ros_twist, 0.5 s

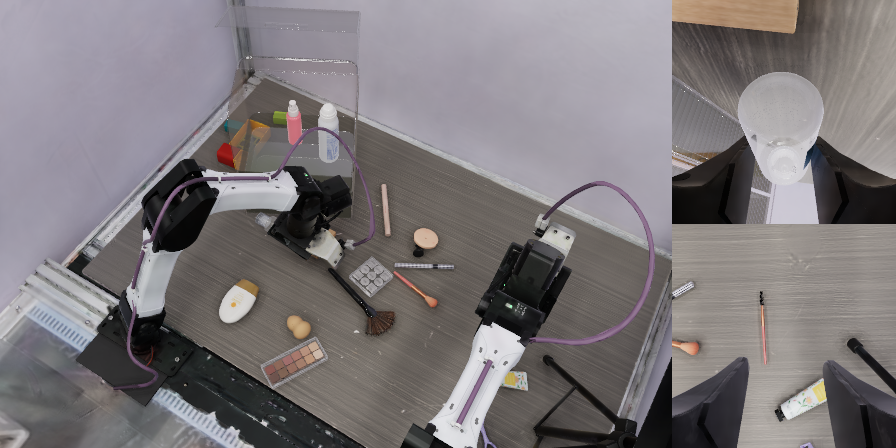R 372 -309 227, 77 -1 -64, -1 -100 1, 51. L 349 193 42, 13 23 -97, -99 3 -13, 37. Camera -231 -288 1215, 47 28 -84, 51 -86 0

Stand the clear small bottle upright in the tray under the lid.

right_twist: {linear: {x: 0.000, y: 0.000, z: 0.000}, angular: {x: 0.00, y: 0.00, z: 0.00}}
right_gripper: {position: 0.052}
left_twist: {linear: {x: 0.001, y: 0.001, z: 0.003}, angular: {x: -0.01, y: 0.00, z: 0.01}}
left_gripper: {position: 0.017}
